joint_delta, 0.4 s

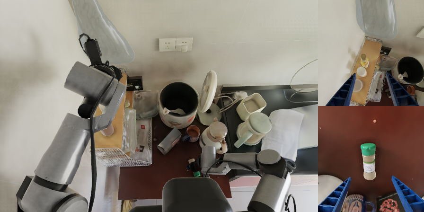R joints -66 -55 96 -106 126 -54 -24, 312 -161 111, 10 4 -99, -27 96 1, 82. L joints 7 166 33 -72 -49 -67 -134, 505 238 756, 67 23 -70, 32 -95 0, 56. Camera 71 44 1332, 47 0 -88, -3 -100 -2

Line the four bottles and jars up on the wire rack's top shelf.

R518512513526525520490501 L500500500500500500500501
